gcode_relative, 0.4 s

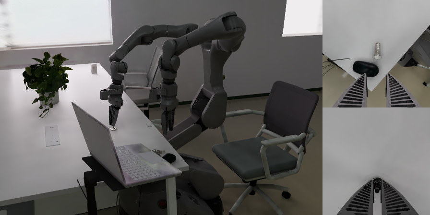R 600 -92 43, 17 5 -98, 26 -97 0, 17. L 414 343 152, 0 0 -100, -77 -64 0, 46. Camera 964 1745 817, -32 -88 -34, -94 34 0

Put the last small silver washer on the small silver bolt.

T1 G91 G1 X0.5 Y-0.9 Z0.0 A-0.2 B-0.1 C-0.3 S32.1
T2 G91 G1 X0.0 Y0.0 Z0.0 A0.0 B0.0 C0.0 S46.6
